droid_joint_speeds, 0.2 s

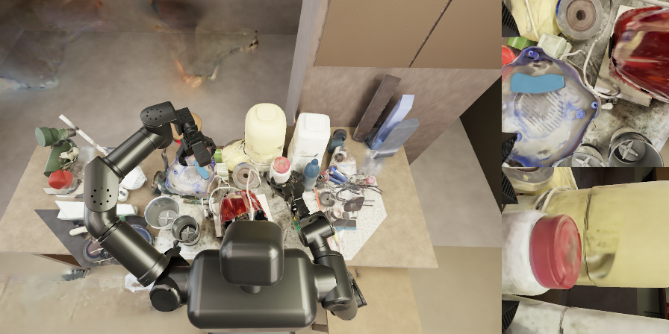R joints 9 -21 12 -128 -19 28 -4, 508 -143 104, 94 30 -17, 30 -95 0, 94. L joints 42 139 52 -89 28 -27 -84, 460 200 301, 0 1 -100, -45 89 0, 94. Camera -88 2 1229, 49 0 -87, -1 -100 0

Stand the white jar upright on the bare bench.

[-0.02, -0.02, 0.00, 0.02, -0.04, -0.01, 0.02, 0.25, 0.00, 0.00, 0.00, 0.00, 0.00, 0.00, 0.00, 0.00]
